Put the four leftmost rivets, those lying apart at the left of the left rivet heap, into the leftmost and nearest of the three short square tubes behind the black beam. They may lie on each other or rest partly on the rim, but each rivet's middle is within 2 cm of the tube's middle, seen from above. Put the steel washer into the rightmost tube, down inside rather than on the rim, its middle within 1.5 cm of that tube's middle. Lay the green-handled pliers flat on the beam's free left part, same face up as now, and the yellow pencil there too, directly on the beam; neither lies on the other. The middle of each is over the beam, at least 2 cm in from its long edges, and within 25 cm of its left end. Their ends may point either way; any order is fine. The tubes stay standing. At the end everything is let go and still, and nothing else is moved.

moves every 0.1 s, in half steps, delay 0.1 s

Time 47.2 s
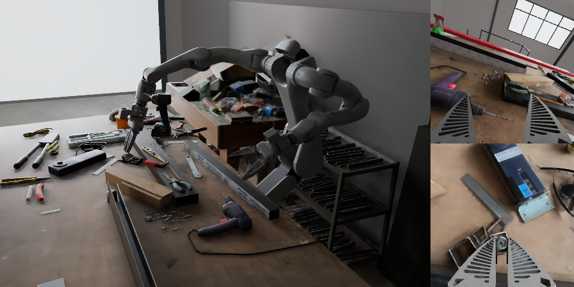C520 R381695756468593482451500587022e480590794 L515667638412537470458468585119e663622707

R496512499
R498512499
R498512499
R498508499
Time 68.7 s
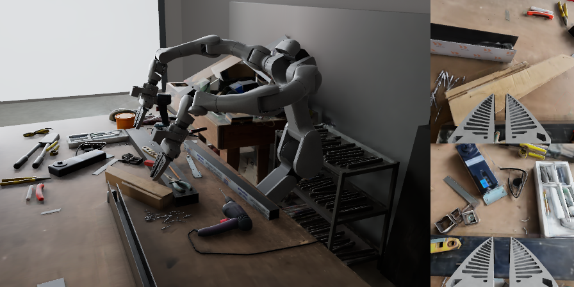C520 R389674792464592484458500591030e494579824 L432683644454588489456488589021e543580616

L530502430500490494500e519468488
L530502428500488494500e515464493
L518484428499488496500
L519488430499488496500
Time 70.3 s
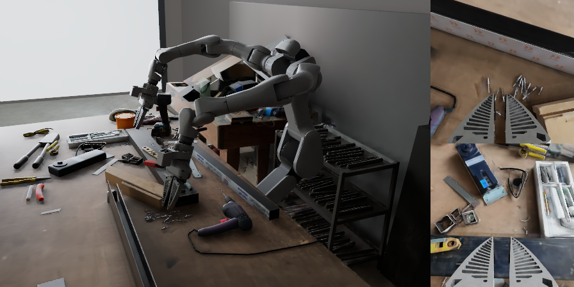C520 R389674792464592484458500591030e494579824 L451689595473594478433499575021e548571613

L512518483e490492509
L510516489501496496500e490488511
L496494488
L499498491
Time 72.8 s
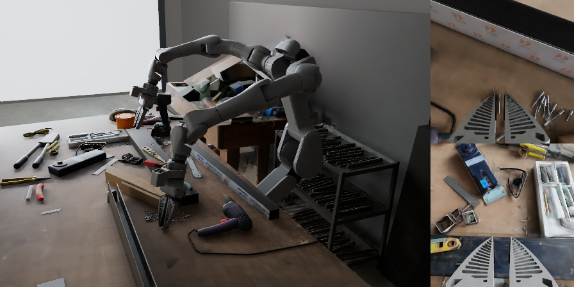C520 R389674792464592484458500591030e494579824 L448702584477595477429500570016e535578624

L503508499
L503506499500500500495
L501504498500500500495
L503504499500500500495
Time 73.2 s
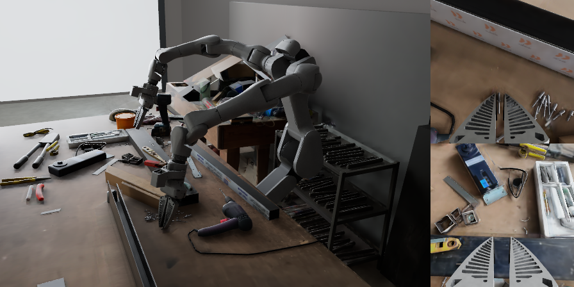C520 R389674792464592484458500591030e494579824 L448703584477595477429499570011e535578624

L503504499498500499495
L501502498498502499495
L503500499501500498495
L502502501501500498495
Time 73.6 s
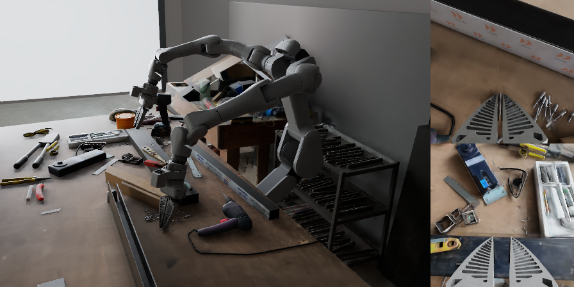C520 R389674792464592484458500591030e494579824 L448703583477595477429500570006e535578624

L501502504500500500495
L501484503500500500506
L501466503
L499438497
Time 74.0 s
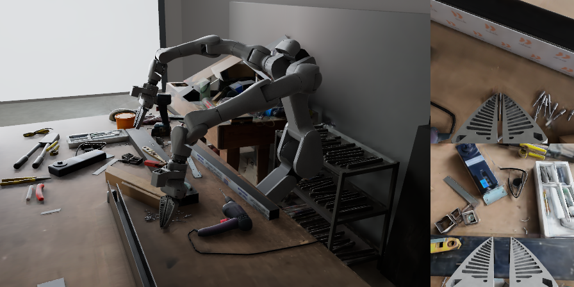C520 R389674792464592484458500591030e494579824 L449701584478595477429501570006e536577623

L496420499
L497420497e523466483
L497428497e520472486
L505464491
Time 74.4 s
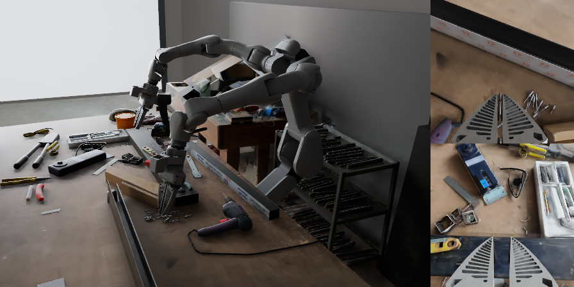C520 R389674792464592484458500591030e494579824 L448686584477595477429500570006e539571621

L501484496
L500494500
L500496500
hold
L500496500
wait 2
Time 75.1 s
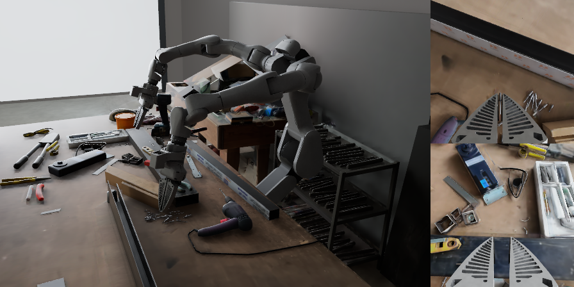C520 R389674792464592484458500591030e494579824 L448685584477595477429500570006e540570620

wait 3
L492496523501504503500
L484490545501508504500
L479488558500510506500
L475488563499510508500
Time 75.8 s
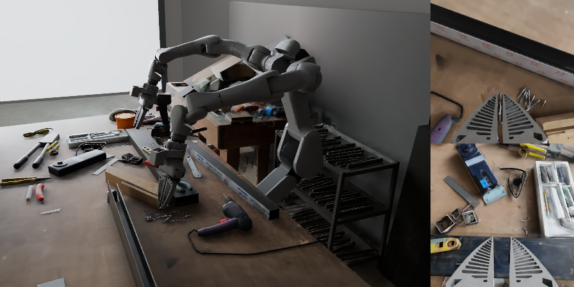C520 R389674792464592484458500591030e494579824 L445684594473594479433498574006e542568619

L477488558500508506500
L477490558500508506500
L475492563499510508500
L478492562499510508500
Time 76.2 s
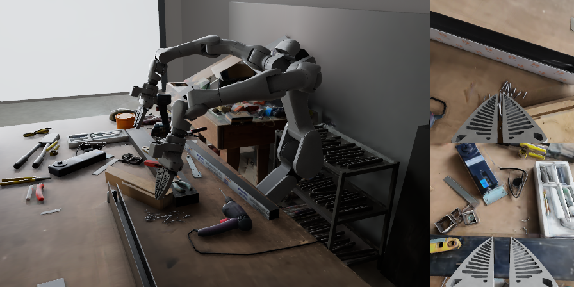C520 R389674792464592484458500591030e494579824 L441682605468593481438495578006e543566618

L478492562500510506500
L475494563500510506500e492490510
L476496561498510506500
L474496567499512508500
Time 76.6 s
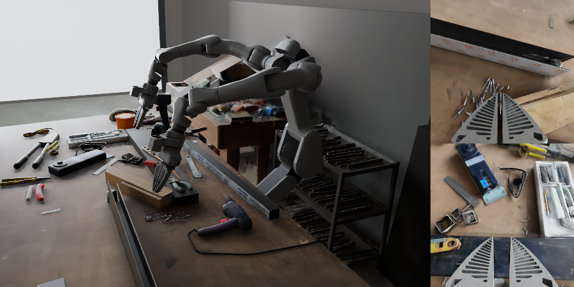C520 R389674792464592484458500591030e494579824 L436681619463591483444492583006e542565619

L472500571501512509500
L474500567502510507500
L477504568500510506500
L476506572500512506500
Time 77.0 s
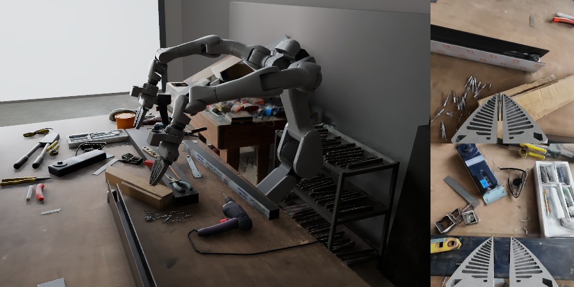C520 R389674792464592484458500591030e494579824 L431680632457589486450490586006e540565622

L477506570500512506500
L477506570500510506500
L477506575502512507500e479496524
L479506571502512507500e480496525
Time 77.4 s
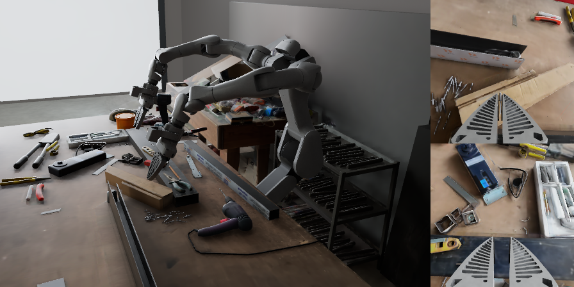C520 R389674792464592484458500591030e494579824 L427681644453588489457488589006e537565625

L475498570499510508500
L473498575499510508500
L476504572502512507500
L479506571502512507500
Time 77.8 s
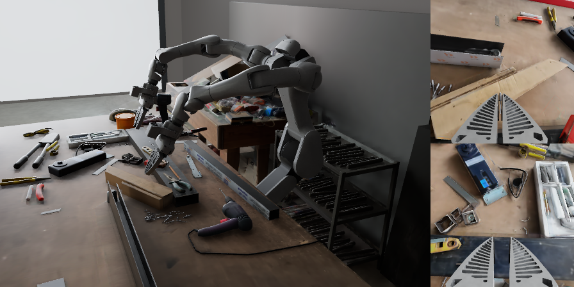C520 R389674792464592484458500591030e494579824 L423680657448585493464486592006e533566629

L476506572500512506500
L479506571500510506500
L477506570502510507500
L475504574502512507500
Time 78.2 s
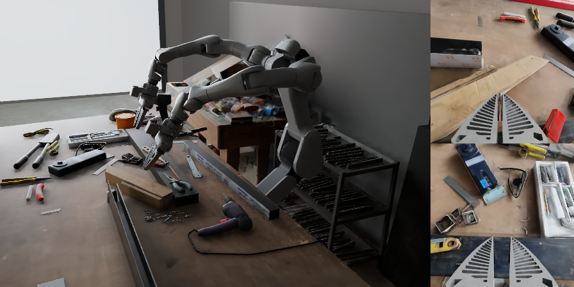C520 R389674792464592484458500591030e494579824 L418681671444583497471484594006e529567634

L477504568500510506500
L477504568500510506500
L476504572502512507500
L477504570502512507500
